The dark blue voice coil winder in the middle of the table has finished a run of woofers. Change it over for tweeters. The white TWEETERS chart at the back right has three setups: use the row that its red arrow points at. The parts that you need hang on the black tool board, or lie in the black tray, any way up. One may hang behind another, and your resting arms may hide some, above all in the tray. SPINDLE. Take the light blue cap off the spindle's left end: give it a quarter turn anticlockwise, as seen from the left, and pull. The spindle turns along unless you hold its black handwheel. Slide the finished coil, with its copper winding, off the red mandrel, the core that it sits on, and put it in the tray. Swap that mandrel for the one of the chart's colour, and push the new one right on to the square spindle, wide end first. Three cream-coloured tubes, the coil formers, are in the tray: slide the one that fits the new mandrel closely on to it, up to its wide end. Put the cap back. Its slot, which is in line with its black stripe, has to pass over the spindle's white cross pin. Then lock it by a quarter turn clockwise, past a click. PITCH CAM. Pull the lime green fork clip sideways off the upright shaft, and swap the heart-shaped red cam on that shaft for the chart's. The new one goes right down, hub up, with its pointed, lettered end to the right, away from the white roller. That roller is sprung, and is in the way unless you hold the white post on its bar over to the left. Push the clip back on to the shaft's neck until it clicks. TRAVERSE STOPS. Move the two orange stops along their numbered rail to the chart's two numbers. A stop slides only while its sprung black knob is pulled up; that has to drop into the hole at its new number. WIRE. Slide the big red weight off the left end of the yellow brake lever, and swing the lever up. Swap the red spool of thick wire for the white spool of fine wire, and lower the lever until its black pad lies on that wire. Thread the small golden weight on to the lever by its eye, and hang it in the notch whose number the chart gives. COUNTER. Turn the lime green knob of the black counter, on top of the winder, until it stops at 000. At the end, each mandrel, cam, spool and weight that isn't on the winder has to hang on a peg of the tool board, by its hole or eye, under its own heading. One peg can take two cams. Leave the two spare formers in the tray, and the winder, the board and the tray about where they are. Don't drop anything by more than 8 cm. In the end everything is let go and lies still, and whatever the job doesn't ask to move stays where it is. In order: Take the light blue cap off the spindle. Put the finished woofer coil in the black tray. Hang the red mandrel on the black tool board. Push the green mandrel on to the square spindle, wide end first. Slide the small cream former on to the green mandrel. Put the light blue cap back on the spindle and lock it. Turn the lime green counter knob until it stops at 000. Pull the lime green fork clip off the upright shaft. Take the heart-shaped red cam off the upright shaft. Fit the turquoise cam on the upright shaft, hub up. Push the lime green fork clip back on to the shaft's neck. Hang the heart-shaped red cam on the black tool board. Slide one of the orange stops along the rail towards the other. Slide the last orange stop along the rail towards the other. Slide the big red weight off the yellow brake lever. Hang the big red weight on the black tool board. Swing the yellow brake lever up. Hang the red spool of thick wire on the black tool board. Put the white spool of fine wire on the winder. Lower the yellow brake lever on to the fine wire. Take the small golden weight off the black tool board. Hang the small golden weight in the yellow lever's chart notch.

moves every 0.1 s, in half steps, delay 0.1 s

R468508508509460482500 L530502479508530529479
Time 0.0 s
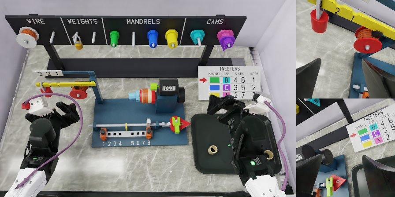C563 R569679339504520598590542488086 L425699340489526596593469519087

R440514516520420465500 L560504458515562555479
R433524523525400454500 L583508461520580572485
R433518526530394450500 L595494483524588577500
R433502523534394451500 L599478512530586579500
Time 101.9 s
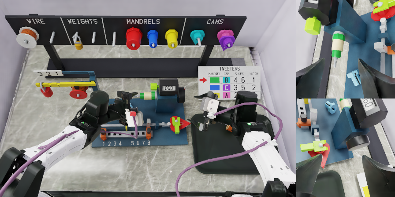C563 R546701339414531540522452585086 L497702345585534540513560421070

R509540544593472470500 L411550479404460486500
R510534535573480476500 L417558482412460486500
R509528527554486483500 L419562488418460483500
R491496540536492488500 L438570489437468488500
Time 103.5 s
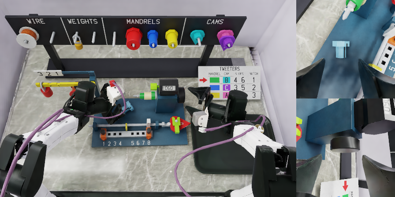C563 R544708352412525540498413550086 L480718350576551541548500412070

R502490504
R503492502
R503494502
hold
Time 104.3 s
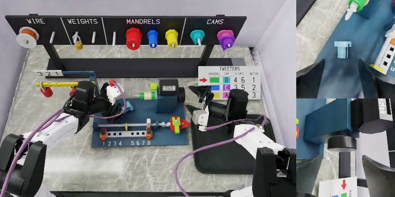C563 R544706352413525541499414550086 L480718351575551542549501413070

R478500519507504500500 L518524516504500498484
R469504525507504500500 L526542519504500498488
R459512523 L529556518
R461524520 L525552514500500500500
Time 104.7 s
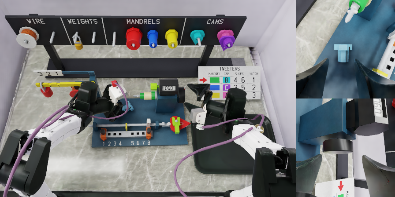C563 R542705354413524543499412548086 L482722352576550542548502412055

R468528517499500502500 L520546510498500499500
R477522514 L513534506
R484518511500498500500 L508526505497500501500
R487514508 L505516503
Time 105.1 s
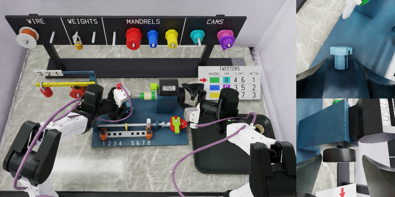C563 R538707355413524543500413549086 L485729353576550541547501412055

R488512507 L503512502
R491516503 L503506502
R492518502 L502506504
R492520502 L502506504
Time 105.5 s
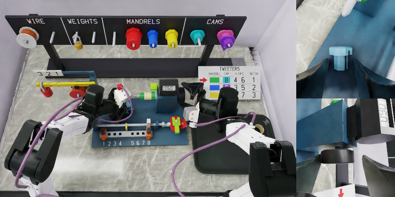C563 R537706356413524543500412548086 L485730353576551541547501412055

R492518502 L503506502
R493516503 L502504504
R496508502
hold
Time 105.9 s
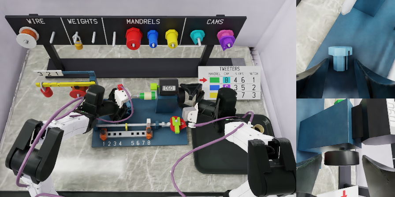C563 R537709356413525542499413550086 L486730353576551541547500412055

R499496502
hold
hold
hold
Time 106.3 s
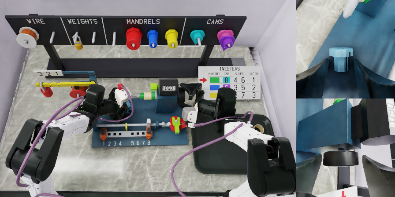C563 R536708356413525543499413549086 L486730354576551541547501412055

hold
R500502500500500500460 L498502499500500500460
R500502500500500500460 L498502499500500500460
R500502500500500500460 L498502499500500500460
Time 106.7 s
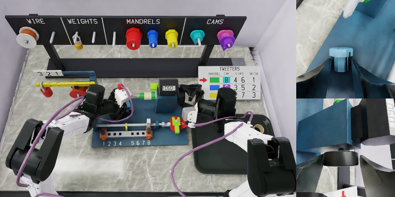C563 R536709356413525542499413549069 L486730354576551541548501412035

R500498500503500499460 L498502499500500500476
R500498500503500499460 L498502499500500500475
R500498500503500499460 L498502499500500500475
hold
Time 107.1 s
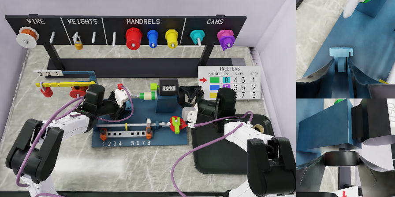C563 R536709356413525542499413550064 L486730354576551541548501412026

hold
L499502497
L499504494497500501490
L497488491
L494472487494500501490
L481456471494504506490
L469440456495508511490
L460418441501522517490
L454406432508532522490
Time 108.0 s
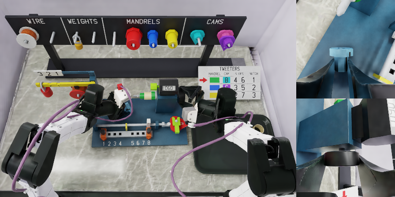C563 R536709356413525542499413550064 L484727351575554539546500411026

L459426450510548528490
L471446467512558534490
L485460493514566538490
L489474502513568539490
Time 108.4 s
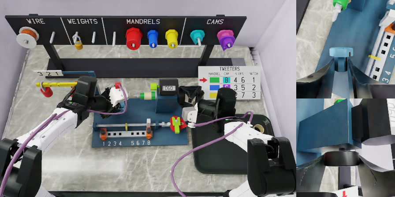C563 R536709356413525542499413550064 L479713349573560532530514406026

L490490505509554534490
L491494503506540528490
L516492498503524514490
L542486508503512507490
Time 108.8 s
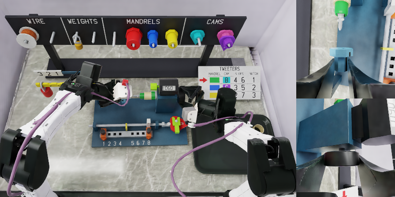C563 R536709356413525542499413550064 L480709354570568522505526404026

L539490502501506503490
L532496492498506503490
L512496489
L502494494
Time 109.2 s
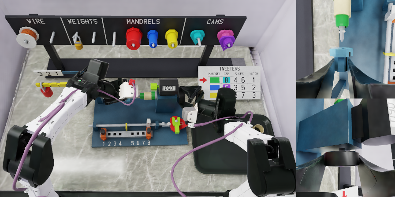C563 R536709356413525542499413550064 L485708356569569520500528404026

L500494496
L500496493
L500496493
L499498490
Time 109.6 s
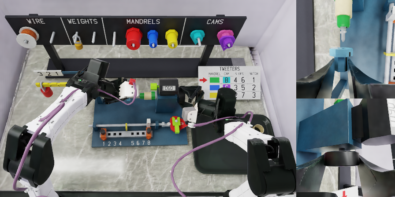C563 R536709356413525542499413550064 L485708356569569521501528404026

L501500491
L500502493
L500500496
hold
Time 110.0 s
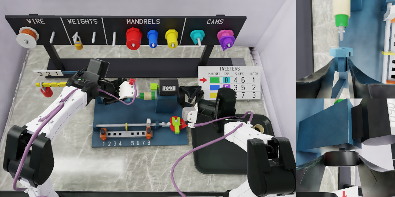C563 R536709356413525542499413550064 L485708355569570520500527404026

hold
hold
hold
R500488500529500500490
R501478498558500499490
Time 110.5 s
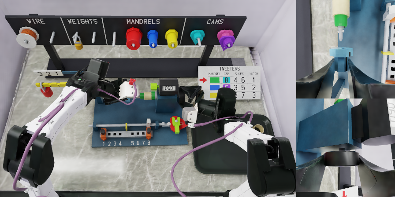C563 R536709356413525542499413549064 L485708355568570519500526404026

R500486496562500500490
R501494491556500498490
R500496496536500499490
R500498500522500500490
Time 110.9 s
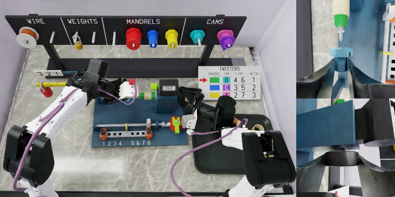C563 R536709356413514547500404528064 L485708355568570519500526404026

R500498500512500500490
R500498500507500500490
hold
hold
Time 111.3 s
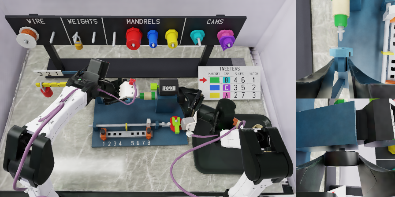C563 R536709357413511548500403523064 L485708355568570519500526404026

hold
L496496502524502499490
L490492505548504500490
L481498493554506501490
L477486488557506504490
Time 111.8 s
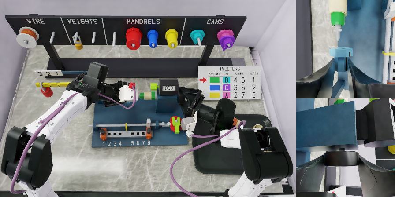C563 R536709357413511548500403523064 L484711353569569523500531405026

L484474499551504502490
L486480500539502502490
L506476520526496500490
L521472537518492498490
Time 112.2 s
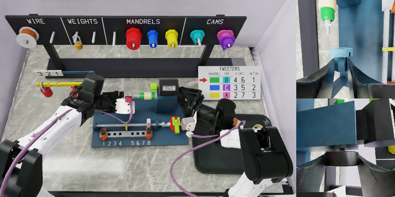C563 R536709357413511548500403523064 L482711350569565533497547412026

L522474533514492497490
L517478530511494498490
L503490521507494500490
L497496515504496500490
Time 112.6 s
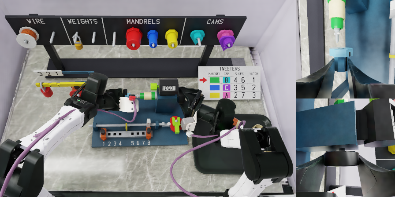C563 R536709357413511548500403523064 L485708353570562536499552414026

L496498514504496500490
L497496512504496500490
L497496512504496500490
L498496511504496500490
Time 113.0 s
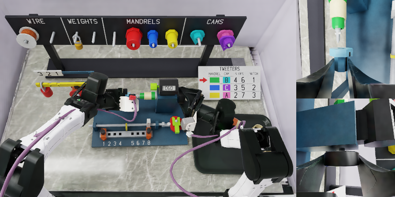C563 R536709357413511548500403523064 L485708354569562537499552414026

L497498508
L498498506
hold
hold
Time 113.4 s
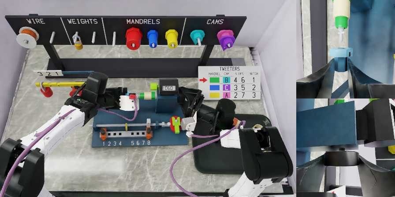C563 R536709357413511548500403523064 L485707355569561539500553415026

L504502500
L510502499
L514502500
L517498499
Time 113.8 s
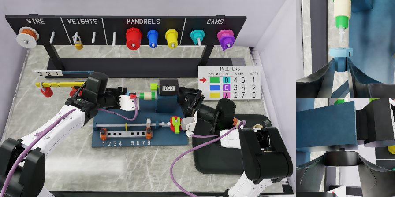C563 R536709357413511548500403523064 L485708355568562539501553415026

L516496498
L510496499
L506496499
L504498500
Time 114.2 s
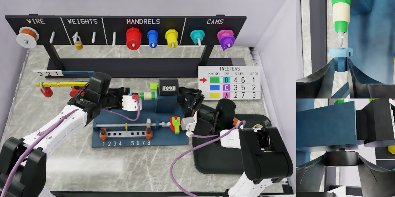C563 R536709357413511548500403523064 L487708355568562539500553415026

L504498500
L504498500
L504498498
L503498499
hold
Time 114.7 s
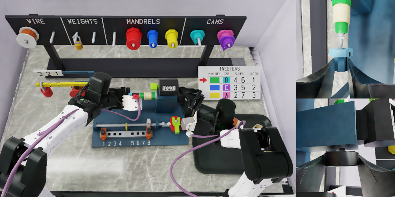C563 R536709357413511548500403523064 L488708355568562539500553415026

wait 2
L503498499
L504498500
L509498501
L510500499
L513504499
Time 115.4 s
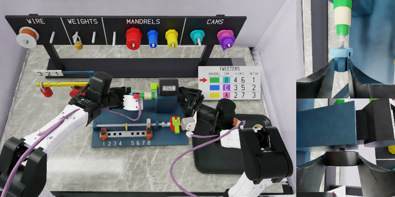C563 R536709357413511548500403523064 L489707355569561539500554416026

L513504499
L512504500
L511500502
L511500502
